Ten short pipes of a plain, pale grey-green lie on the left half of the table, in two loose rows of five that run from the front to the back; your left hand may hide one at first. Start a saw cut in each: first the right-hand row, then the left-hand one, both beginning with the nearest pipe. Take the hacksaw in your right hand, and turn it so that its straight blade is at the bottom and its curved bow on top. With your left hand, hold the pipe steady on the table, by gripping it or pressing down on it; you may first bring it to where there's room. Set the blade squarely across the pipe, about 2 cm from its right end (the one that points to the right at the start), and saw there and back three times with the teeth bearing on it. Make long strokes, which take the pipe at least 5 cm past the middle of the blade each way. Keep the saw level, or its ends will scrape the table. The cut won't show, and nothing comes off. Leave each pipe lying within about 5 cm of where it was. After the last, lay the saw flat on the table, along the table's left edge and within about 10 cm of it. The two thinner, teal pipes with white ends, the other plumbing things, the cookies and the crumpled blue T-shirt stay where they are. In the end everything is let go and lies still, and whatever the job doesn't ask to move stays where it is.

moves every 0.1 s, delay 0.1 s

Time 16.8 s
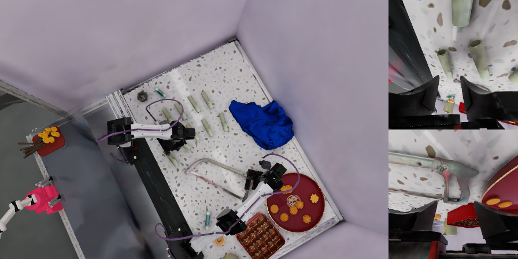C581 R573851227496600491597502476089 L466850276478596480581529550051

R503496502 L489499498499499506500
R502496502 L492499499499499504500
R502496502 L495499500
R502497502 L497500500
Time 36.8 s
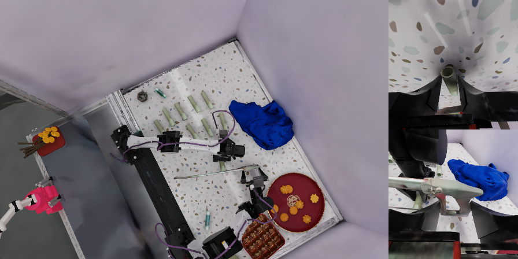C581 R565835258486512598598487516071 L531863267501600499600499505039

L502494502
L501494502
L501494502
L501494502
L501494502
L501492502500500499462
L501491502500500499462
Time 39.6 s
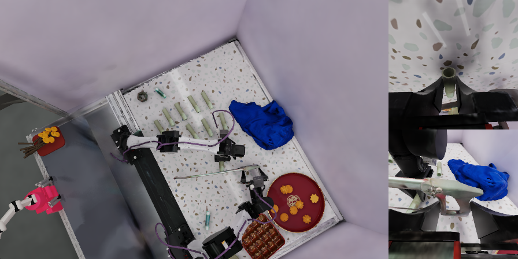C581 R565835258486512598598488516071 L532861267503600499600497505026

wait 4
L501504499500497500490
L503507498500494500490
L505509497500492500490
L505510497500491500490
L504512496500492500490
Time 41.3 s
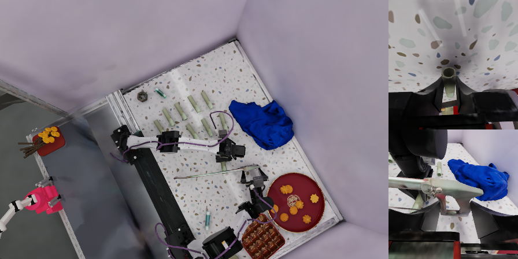C581 R565835258486512598598488516071 L534861267505600499599495514025

L496514498500499503490
L496512500500499503490
L497511502
L498508502
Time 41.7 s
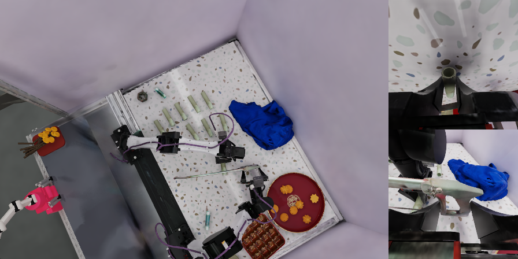C581 R565835258486512598598488516071 L533863265504600500599496515025

L499504501
L499504501
R502502500500500498490 L499504502502500501490
R503503500501500495490 L499504502503500502490
R503505500500500496490 L499504502505500502490
R503507499500500496490 L499504502507500502490
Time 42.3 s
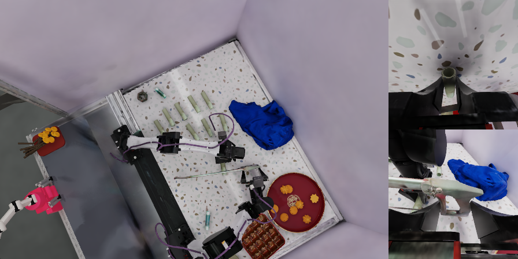C581 R565835258486512598598486516071 L533863265503600500599497515025

R503507499 L499504502506500501490
R503507499 L499504502505500501490
R502507499 L499504502503500501490
R502507499 L499504502503500501490
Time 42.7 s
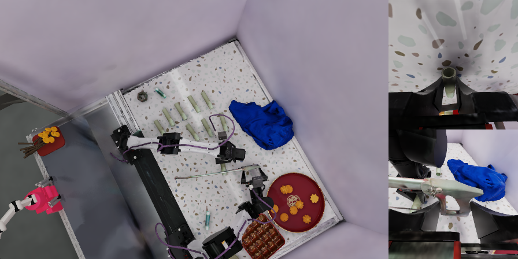C581 R565835258486512598597484516071 L533863265503600503599497515025

R502507499 L499504502503501501490
R502507499 L499504502503501501490
R502507500 L499504502503501501490
R501506500 L499504502503501501490
R500503500 L499504502503501501490
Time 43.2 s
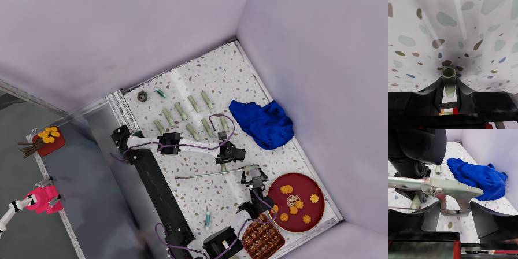C581 R566836257486512598597484516071 L533863265503600503599497516025

L499504502503501501490
R500498500 L499504502503501501490
R500498500 L499504502503501501490
R500500500 L499504502503501501490
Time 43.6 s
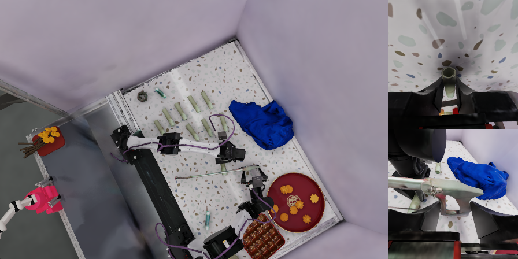C581 R566837257486512598597484516071 L533863265503600503599497516025

R500502500501500498490 L499504502503501501490
R500504500 L499504502503501501490
R500505500501500498490 L499504502503501501490
R500505501 L499504502503501501490
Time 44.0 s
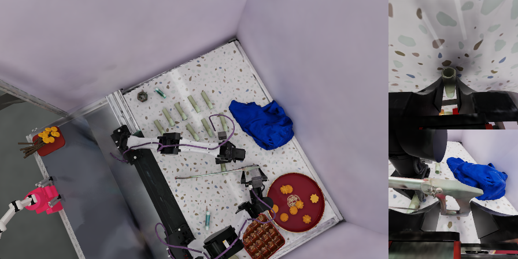C581 R566837257486512598597482516071 L533863265503600503599497516025

R500505500500500498490 L499504502503501501490
R501504501 L499504502503501501490
R500504501500500498490 L499504502503501501490
R500504501 L499504502503501501490
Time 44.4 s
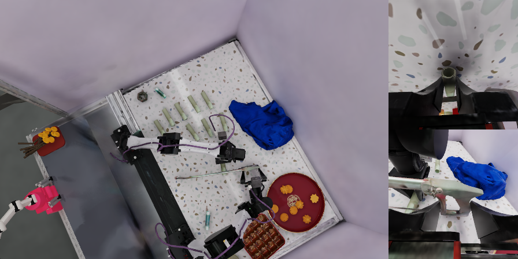C581 R566838257486512598597481516071 L533863265503600503599497516025

R500505501500500498490 L499504502503501501490
R500507501 L499504502503501501490
R500500500500500500490 L499504502503501501490
L499504502503501501490
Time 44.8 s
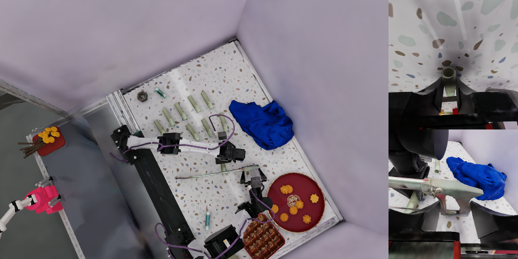C581 R566838257486511598597480516071 L533863265503600503599497516025

L499504502
L499504502
R499502498 L499504502
R499502497499501502490 L499504502
R500504497 L499504502
R500505497 L499504502
R500508497498501501490 L499504502
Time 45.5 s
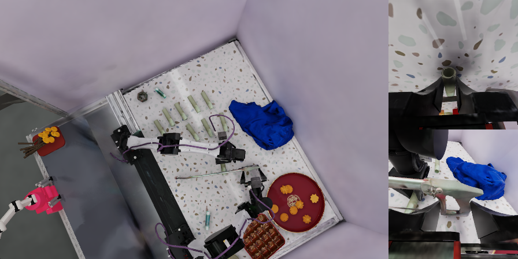C581 R566838257486511598597480516071 L533863265503600504599497516025

R500510497 L499504502
R510509498498502498490 L499504502
R519507498498503497490 L499504502
R533507500498503497490 L499504502
R547507502498502497490 L499504502
R549506503499502496490 L499504502
R550505503499502495490 L499504502
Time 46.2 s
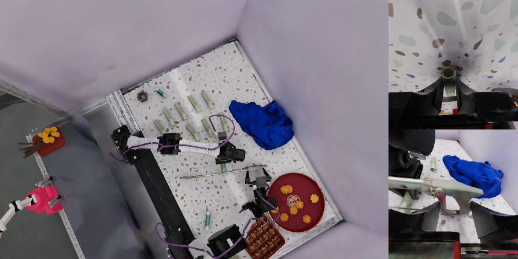C581 R574839258487512599597481515071 L533863265503600504599497516026

R546504504499501495490 L499504502
R545502506499500494490 L499504502
R548501506499500493490 L499504502
R549499504500501492490 L499504502
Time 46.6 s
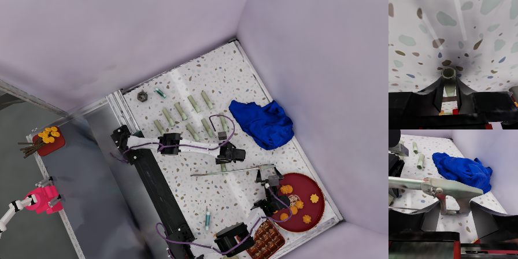C581 R587839259489512599597482513071 L533863265502600504599497516026

R545499504500500491490 L499504502
R536498504500499493490 L499504502
R527497505501498494490 L499504502
R504498508501496496490 L499504502
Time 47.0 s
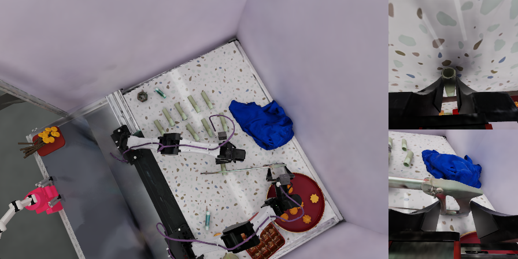C581 R600840260490512599597481512071 L533863265502600504599497516026

R484499509501494499490 L499504502
R466498505501495498490 L499504502
R454498501501496498490 L499504502
R453494501501496496490 L499504502
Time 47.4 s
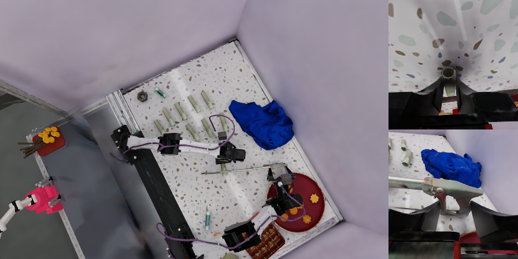C581 R599842260490512599598483512071 L533863265502600504599497516026

R451494504501496496490 L499504502
R451495504501497496490 L499504502
R452495502500498497490 L499504502
R450496501500498497490 L499504502
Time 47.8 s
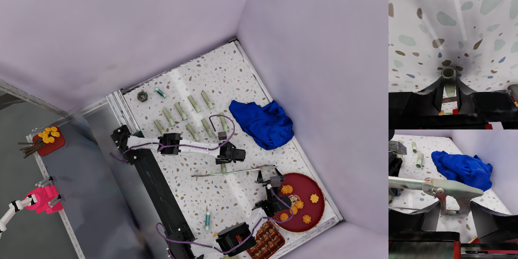C581 R585842257489512599598485513071 L533863265502600504599497516026

R449496502500498497490 L499504502
R451497501500498497490 L499504502
R459497502500498495490 L499504502
R469497503500498494490 L499504502
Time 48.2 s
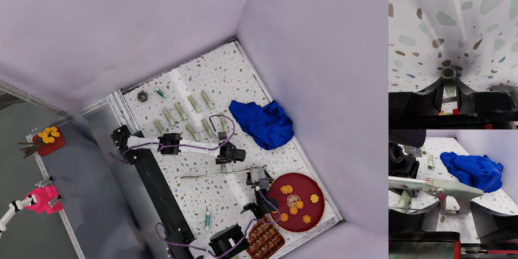C581 R573841255490512599598486512071 L533863265503600504599497515026

R490497503500499492490 L499504502
R507497503499501491490 L499504502
R523499506499500493490 L499504502
R537499507499499493490 L499504502
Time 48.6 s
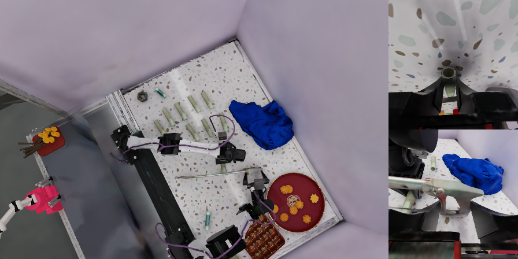C581 R570840255490512599598483512071 L533863265503600504599497515026

R541500509499499493490 L499504502
R546502505499500495490 L499504502
R545504503499500496490 L499504502
R544502505499499495490 L499504502
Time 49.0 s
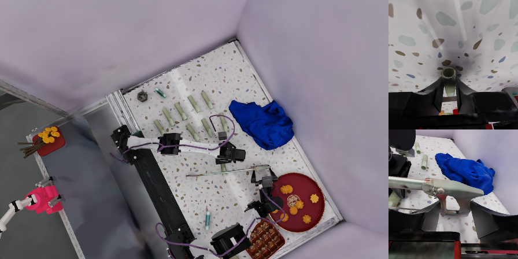C581 R581839258490512599597479512071 L533863265503600504599497515026

R546501505499500494490 L499504502
R547498505500500493490 L499504502
R543497504500500492490 L499504502
R535497505501499493490 L499504502
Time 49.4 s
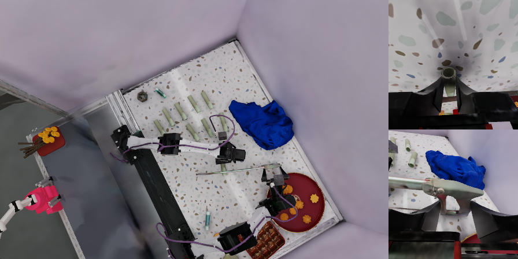C581 R594840260491512599597479511071 L533863265503600505599497515026

R526497506501498495490 L499504502
R503498508501495497490 L499504502
R484499510501493500490 L499504502
R466497505501495499490 L499504502
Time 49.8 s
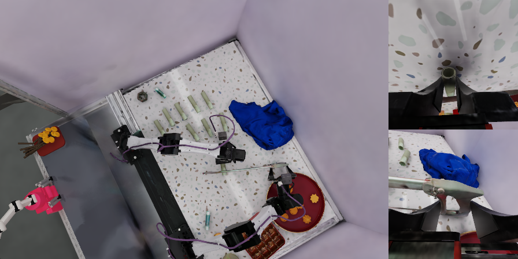C581 R601841261491512599597480511071 L533863265503600505599497515026

R453497502501496498490 L499504502
R452494501501496497490 L499504502
R450494503500496497490 L499504502
R451495504500497497490 L499504502
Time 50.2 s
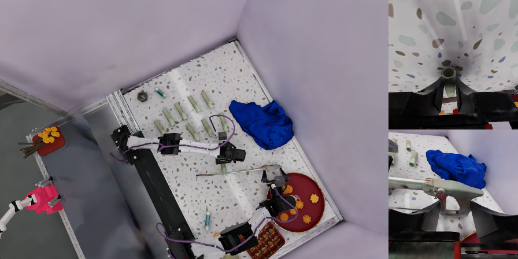C581 R592841258490512599598482512071 L533863265503600505599497515026

R452495501500498497490 L499504502
R450496501500498497490 L499504502
R450496501500498497490 L499504502
R452497501500498497490 L499504502
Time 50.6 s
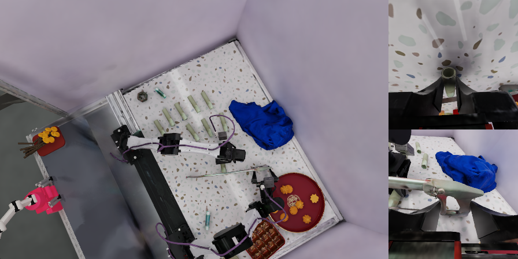C581 R579841256490512599598484512070 L533863265503600505599497515026

R460497502500498496490 L499504502
R468497503500498495490 L499504502
R490497503500499492490 L499504502
R506497503499501491490 L499504502
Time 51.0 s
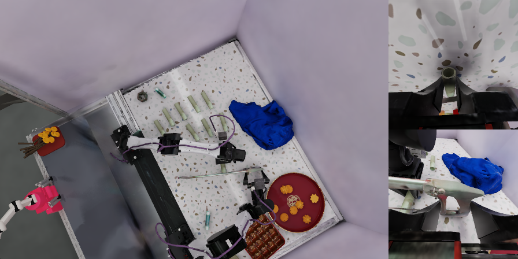C581 R570840255491512599598483511070 L533863265503600505599497515026

R523499506499500493490 L499504502
R537499507499499493490 L499504502
R541499509499499493490 L499504502
R546501505499500495490 L499504502
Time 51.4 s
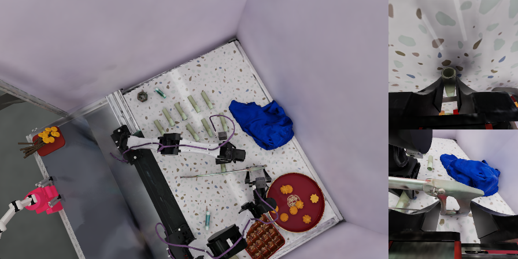C581 R574839257491512599597479512070 L533863265503600505599497515026

R545503503499500496490 L499504502
R544502505499499495490 L499504502
R545500506499499494490 L499504502
R546498505500499493490 L499504502
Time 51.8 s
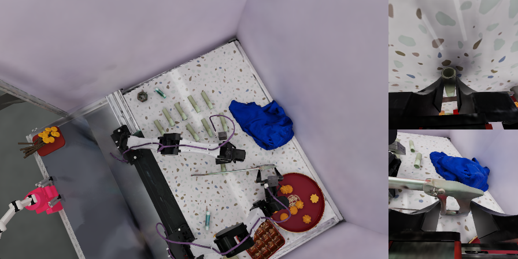C581 R588839259491512599597479511070 L533863265503600505599497515026

R543497505500499492490 L499504502
R535497505501499494490 L499504502
R526497505501498495490 L499504502
R503498508501495498490 L499504502
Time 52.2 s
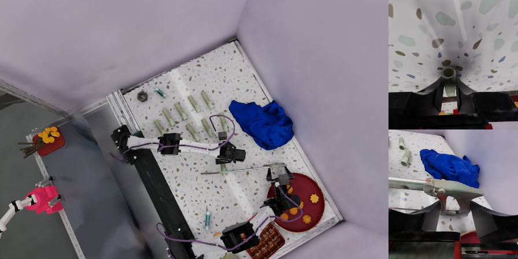C581 R600840260492512599597478510070 L533863265503600505599497515026

R483499510501493500490 L499504502
R466496506501495499490 L499504502
R453496502501496498490 L499504502
R452493501501496497490 L499504502
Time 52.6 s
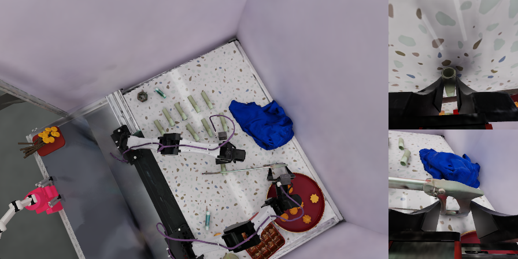C581 R599841260492512599598481510070 L533863265503600505599497515026

R450494503500496497490 L499504502
R451494504500497497490 L499504502
R452495501 L499504502
R450495501500498498490 L499504502
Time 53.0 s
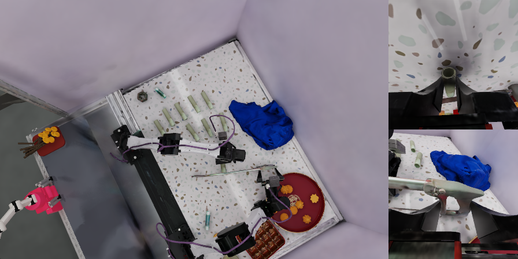C581 R585841258490512599598482512070 L533863265503600505599497515026

R450496501500498498490 L499504502
R452496501500498498490 L499504502
R460496501500498496490 L499504502
R468496502500498495490 L499504502
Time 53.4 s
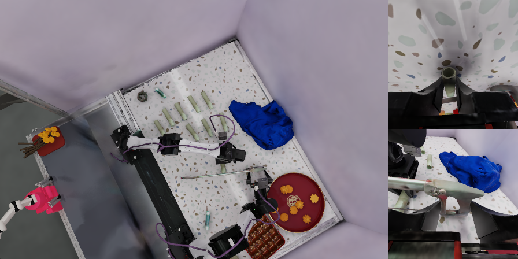C581 R572841255491512599598484511070 L533863265503600505599497514026

R479495502499498496490 L499501502
R485496502499498499490 L499498502
R487485503497497501490 L499493502
R486474502496497504490 L499488502
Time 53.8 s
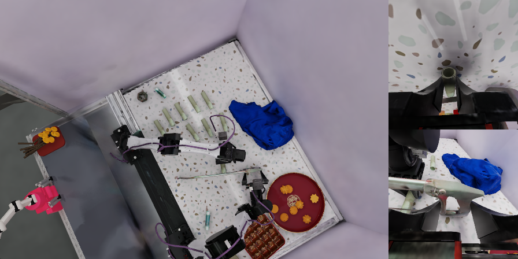C581 R569840255492512599598481510070 L533863265502600505599497514026

R486473503497497503490 L499488502
R490464505 L499487502
R495460506502498497490 L499486502
R498460507503498496490 L499485502
